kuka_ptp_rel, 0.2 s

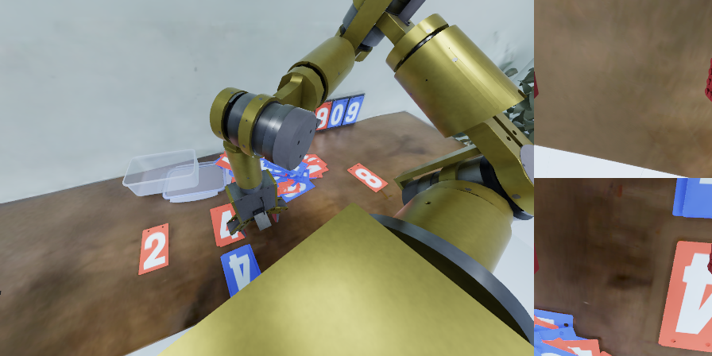R joints 25 87 4 -112 -65 -91 120, 250 -152 97, 3 -9 -100, 19 98 -9, 83. L joints -143 -81 108 -106 -41 150 -42, 439 437 105, 0 0 -100, -1 -100 0, 83. Torso joints 322. Base. Head -35 48. Camera 51 -34 557, 54 -38 -75, -59 -81 0

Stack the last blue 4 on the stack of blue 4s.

R: PTP_REL {A1 3.69, A2 -4.33, A3 0.29, A4 0.05, A5 2.93, A6 -3.56, A7 -4.69}
